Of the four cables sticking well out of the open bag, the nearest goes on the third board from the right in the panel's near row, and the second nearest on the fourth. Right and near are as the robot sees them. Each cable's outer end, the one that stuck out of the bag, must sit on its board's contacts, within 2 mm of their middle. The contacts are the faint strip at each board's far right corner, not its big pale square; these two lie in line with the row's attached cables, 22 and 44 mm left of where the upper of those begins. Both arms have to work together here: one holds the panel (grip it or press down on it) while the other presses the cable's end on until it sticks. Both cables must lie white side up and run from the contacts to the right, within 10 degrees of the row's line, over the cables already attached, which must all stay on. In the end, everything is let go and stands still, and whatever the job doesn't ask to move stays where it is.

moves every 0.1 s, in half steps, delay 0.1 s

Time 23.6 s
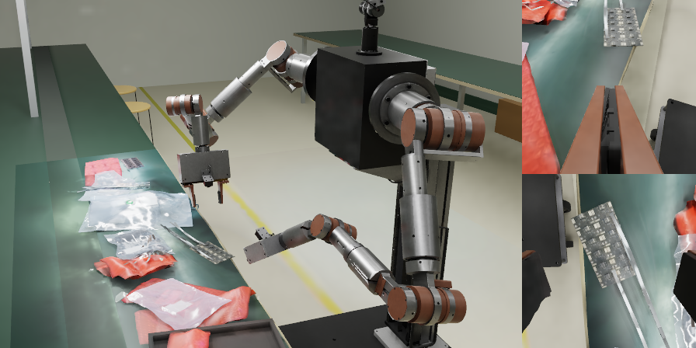C521 R462686667509596474405500468072e454658750 L496701619446557562575500566000e573668505 E500517

B518509500
B518509500
B519508500
B519508500
B519508500
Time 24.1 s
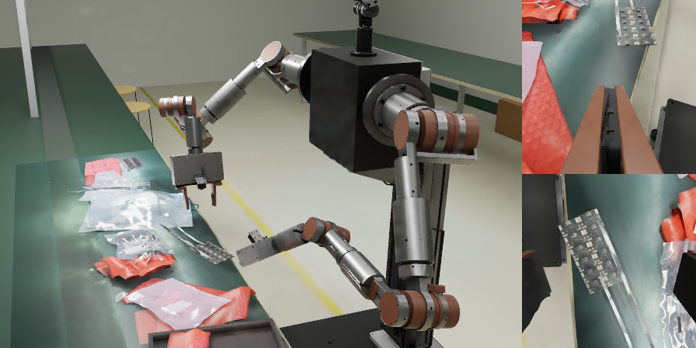C521 R458686663509596474405500468072e450658746 L492701615446557562575500566000e569668501 E500517

B519509500
B519509500
B519509500
B518509500
B518508500
